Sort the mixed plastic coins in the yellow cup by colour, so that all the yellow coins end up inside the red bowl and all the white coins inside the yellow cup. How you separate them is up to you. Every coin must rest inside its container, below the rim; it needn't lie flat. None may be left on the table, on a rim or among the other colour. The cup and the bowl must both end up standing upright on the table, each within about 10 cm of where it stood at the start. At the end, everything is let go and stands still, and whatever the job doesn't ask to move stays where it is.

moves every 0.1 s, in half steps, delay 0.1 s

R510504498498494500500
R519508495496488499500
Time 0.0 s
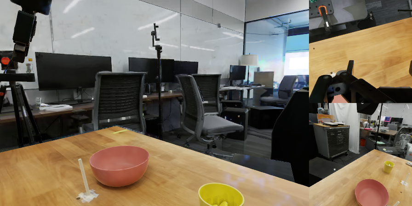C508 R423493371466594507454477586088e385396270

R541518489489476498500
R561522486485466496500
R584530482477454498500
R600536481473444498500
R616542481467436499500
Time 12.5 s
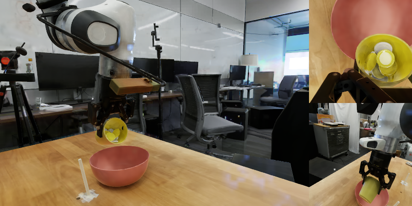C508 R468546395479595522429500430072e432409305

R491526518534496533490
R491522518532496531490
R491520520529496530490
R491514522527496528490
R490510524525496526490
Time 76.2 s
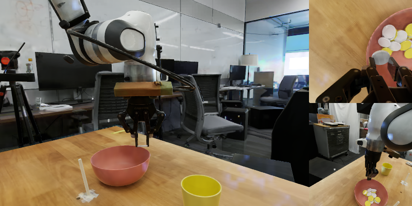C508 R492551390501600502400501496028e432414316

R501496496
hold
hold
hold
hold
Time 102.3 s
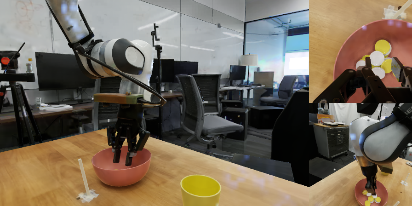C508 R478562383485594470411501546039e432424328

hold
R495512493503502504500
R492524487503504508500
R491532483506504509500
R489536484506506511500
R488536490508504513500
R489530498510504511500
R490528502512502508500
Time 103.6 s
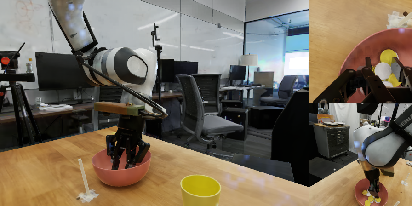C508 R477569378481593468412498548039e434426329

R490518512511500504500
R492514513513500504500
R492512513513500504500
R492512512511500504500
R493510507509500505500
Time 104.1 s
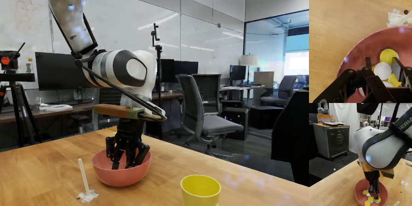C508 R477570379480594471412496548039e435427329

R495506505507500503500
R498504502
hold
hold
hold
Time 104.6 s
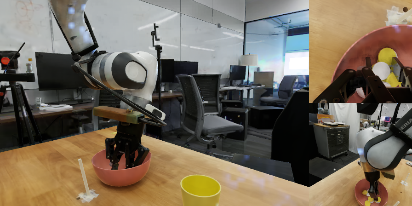C508 R476571379479594473412494548039e436427328

hold
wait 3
R500498500500502500460
R500498500500502500460
R500496500500500500463
R502498498498500500472
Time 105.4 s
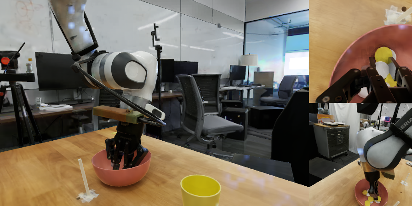C508 R476571380479594474412494548028e436426328

R509476505500500498472
R518452511500500498472
R542428519512500488490
R562412522525500478490
R576406520534498472490
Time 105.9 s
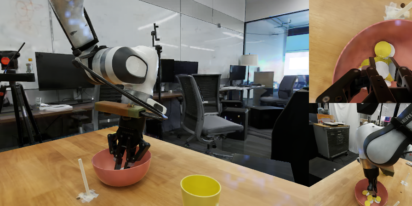C508 R482563385485597482412495548028e434422325

R577410510537496467490
R560426498532496472490
R544442495525496478490
R521464492514498486490
R507482493507498493490
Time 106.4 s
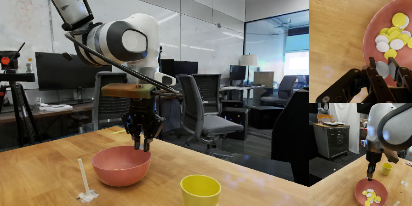C508 R493552387499600499412500547028e431415318

R499492494
R499498496
R501498496
R502498498
R502496498
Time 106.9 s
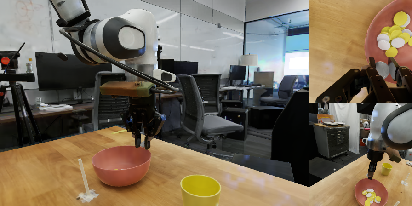C508 R493551386500600500412500547028e430413316

R502496498
R502496498
hold
hold
hold
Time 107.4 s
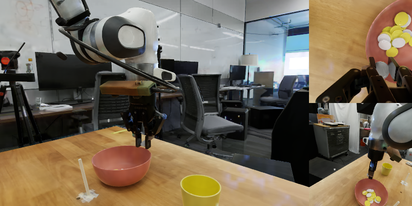C508 R494550386501600500411501546028e430413316

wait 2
R510500484500504500490
R521496468500510500490
R544492436500520500490
R562486411500528500490
R578482386502536500490
R586480372502540500490
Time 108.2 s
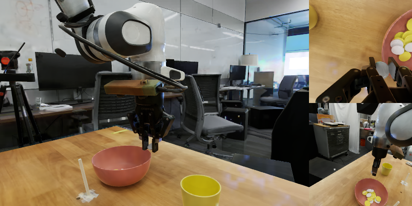C508 R502549374502600499417502555028e431412313

R588484368502542502490
R586488370502542502490
R575500388502532502490
R565510402502520502490
R545516432502508502490
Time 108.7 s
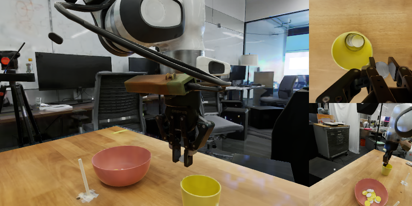C508 R519547349502600499432502573028e434410306

R535518454
R521518480
R513518496
R509516505
R507514507
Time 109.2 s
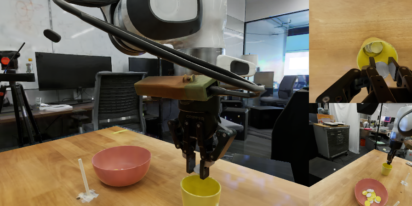C508 R523548342502600499432502573028e436411304

R507514507
R507512507
R507512507
R507508507
R507504507
R507500505
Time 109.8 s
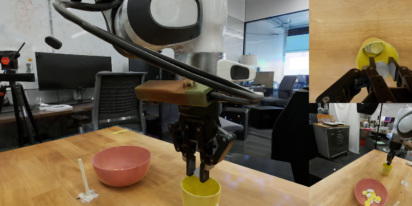C508 R523550343502600500432501574028e437411304

R504498501
hold
hold
hold
hold
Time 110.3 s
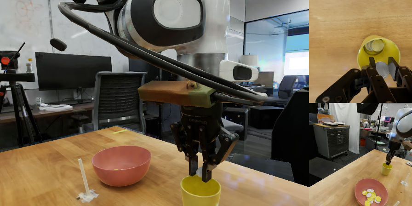C508 R524550343502600500432501574028e438413305

hold
R500514500
R502530500
R500552500
R502568500
R504566501
R506558501
R509536503
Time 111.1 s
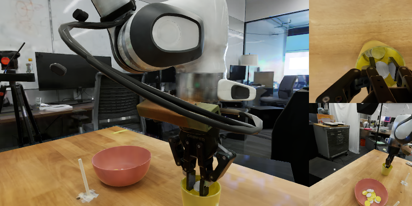C508 R522560343500600500432500574028e441416306

R509518503
R509504505500500498514
R509498503502500498506
R507498503502500498506
R504500501
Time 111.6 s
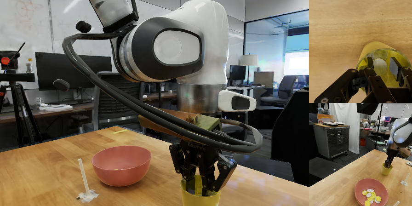C508 R523562343501600500432500574034e443418307

hold
hold
hold
hold
hold
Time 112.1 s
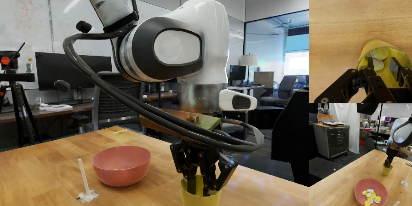C508 R524562343501600500432501574034e443417307

hold
R489480496
R480458491
R479412495
R476370500
R437394537494510501500
R400434569490518500500
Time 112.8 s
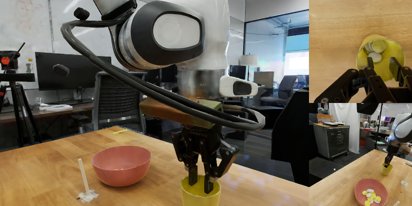C508 R524551346503600503433500574034e439414307

R368488597486526498500
R356526609484528499500
R362540608483530497500
R377544604483530493500
R391544601484530490505
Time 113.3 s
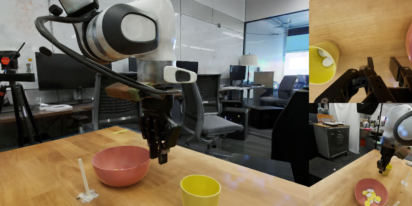C508 R499552369502600496445504583034e429411313

R399546602484530488505
R418542591486528488500
R435536582486524488500
R461526559488520490500
R480518540488516492500
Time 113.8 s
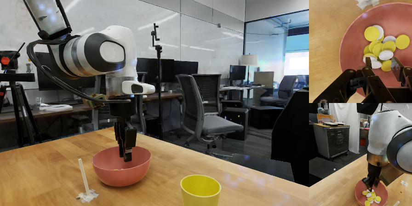C508 R478561389504600491458510590039e424415324

R500508514491512493500
R512500498491508493500
R516496489491506493500
R514492488491504495500
R510492488491502495500
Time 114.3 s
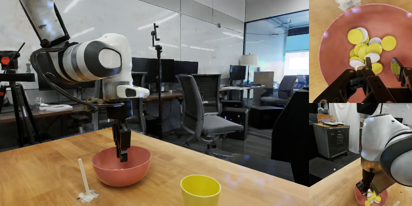C508 R478562391504599491461510592039e423417327

R509494490491502495500
R505494491491502495500
R501496494493502497500
hold
hold
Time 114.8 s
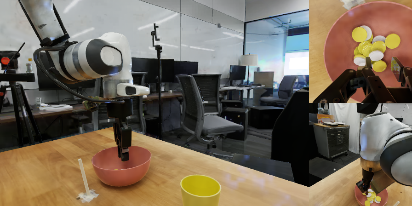C508 R479561390506599487462515592039e422417327

hold
hold
hold
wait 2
R498514500495506505500
R498528498491510508500
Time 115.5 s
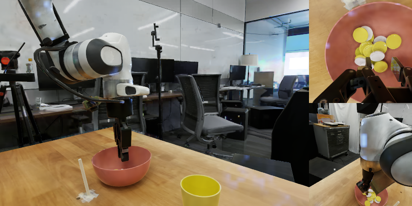C508 R479562389506599485463516592039e422418328

R498528500491510508500
R498532502491512508500
R496532503491514510500
R497530505493514509500
R495524507495512509500
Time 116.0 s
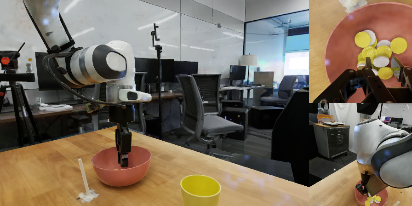C508 R479567388502597477468522592039e424422332

R495522507499508506500
R495522505501506506500
R494522503503506506500
R494522501503506506500
R494516503505506505500
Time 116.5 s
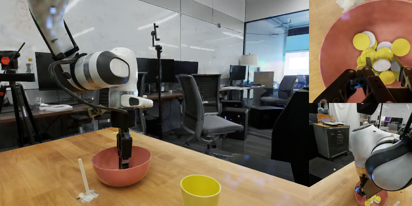C508 R479570387501597475469524592039e425425334

R495510507505504505500
R495506509505504505500
R493504509505504505500
R493504507505504505500
R493504507505504505500
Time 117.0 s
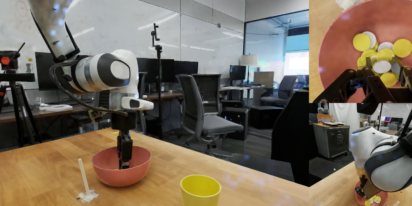C508 R479571387500597475470524592039e425425334

R495504507505502503500
R495502505
R497502505
R499502504
hold
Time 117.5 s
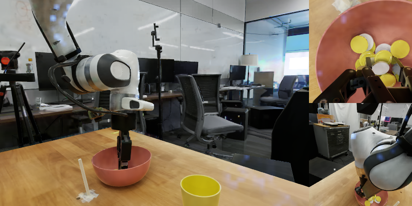C508 R478571388498597476471522593039e426426334

hold
hold
hold
hold
hold
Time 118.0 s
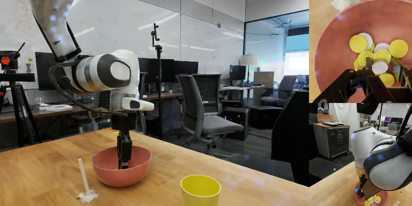C508 R478571389499597477471522593039e426426334

hold
hold
R498500498500500500461
R498500498500500500461
R498500498500500500463
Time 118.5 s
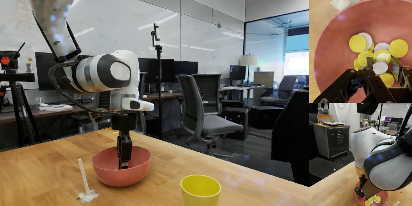C508 R478571389499597477470521593028e426426334

R498500498500500500472
R498500498500500500472
R498500498500500500472
R498500498
R498500498
R498500498
R498500498
R498498498
R498498498
R502478500
R504458501
R520430487510500498490
R537406469520502499490
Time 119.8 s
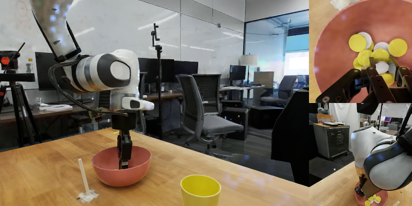C508 R479569389499598478470520593028e426423331

R550396449528502497490
R558394434532502499490
R546408436528502497490
R532424446524500498490
R509450468516500499490
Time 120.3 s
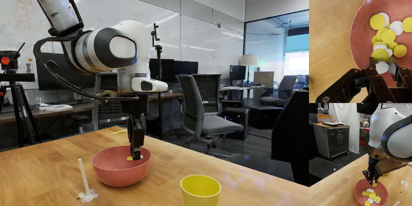C508 R490554380501600496472504596028e426413320

R496470488510498500490
R492484499
R493490505
R497490505
R501488504
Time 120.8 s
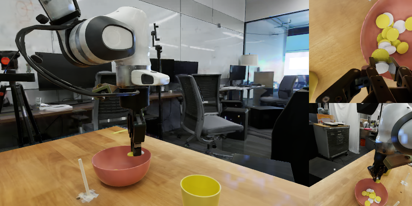C508 R489552379501600499472501596028e425410315

R502488502
R502490500
R502494500
hold
hold
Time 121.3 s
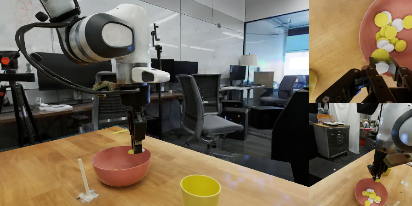C508 R490550379501600500472500596028e424410315

R498502498
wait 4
R487506518
R474510537
R451520571
R436530600
R435542610
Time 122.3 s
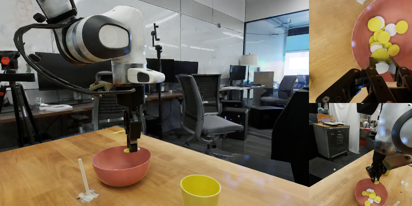C508 R484551385500600501470499595028e424411317

R443552611
R469560580496506499490
R493566554497506496490
R509554531497506496490
R518538521499504496490
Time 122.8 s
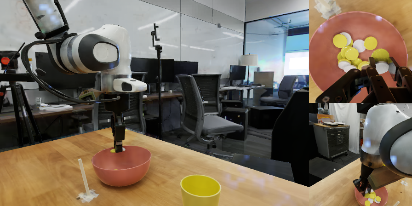C508 R474559397499600499470501595028e423415324

R517522519501504496514
R517512517501504496512
R515510518501504496511
R515510516501504496506
R512512512
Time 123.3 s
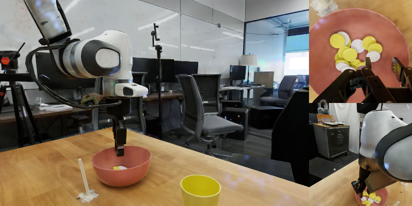C508 R475560399499600499471501596040e424417327

R510510509
R507508503
R504502501
hold
R500496498
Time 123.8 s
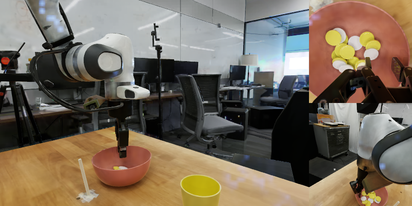C508 R476562400500600499472501596040e424419328

R498496498
R497476494
R496454490
R496454488500478500500
R493460483498460500500
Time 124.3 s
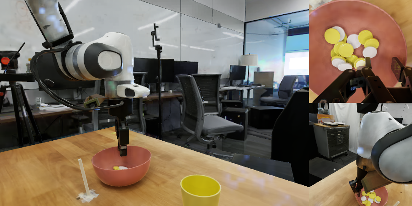C508 R477559401502600501471500596040e424418327

R488476474496436503500
R482490466496420503500
R480498463495410505500
R482502463497406505500
R484502464499404504500
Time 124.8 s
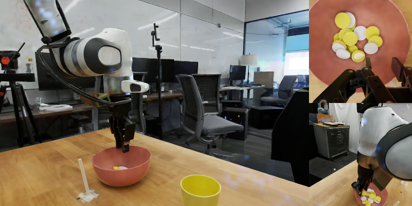C508 R476559399502600500428502569040e425417325

R484502466499402504500
R487502468500402502500
R487502470500400502500
R485502472502400502500
R486504474502400502500
